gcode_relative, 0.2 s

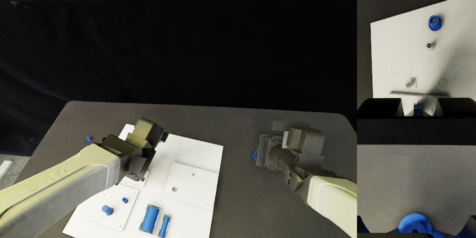R 499 -267 23, 76 1 -65, 1 -100 0, 53. L 400 158 36, 43 24 -87, -22 -91 -36, 10. Camera 198 -25 569, 62 9 -78, 10 -99 -3

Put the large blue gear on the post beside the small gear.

T1 G91 G1 X0.0 Y0.0 Z0.0 A0.0 B0.0 C0.0 S52.6
T2 G91 G1 X-0.3 Y3.3 Z0.8 A-5.2 B0.1 C0.5 S0.0
